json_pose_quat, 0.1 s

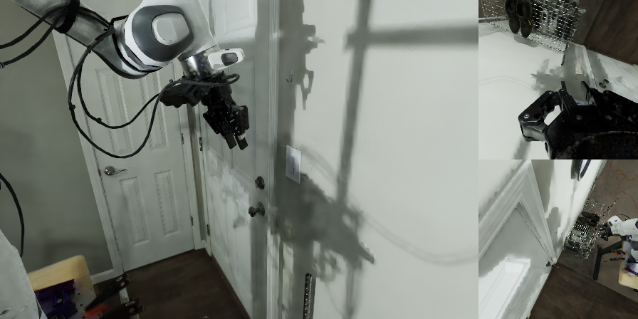R 491 11 347, 34 -13 -93, -9 98 -17, 34. Camera 139 -472 526, 56 76 -35, 80 -60 -4
{"arm": {"position": [0.491, 0.011, 0.347], "rotation": [0.169, -0.058, 0.981, -0.075], "gripper": 0.034}}

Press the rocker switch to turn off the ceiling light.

{"arm": {"position": [0.564, 0.052, 0.310], "rotation": [0.218, -0.052, 0.974, -0.041], "gripper": 0.008}}
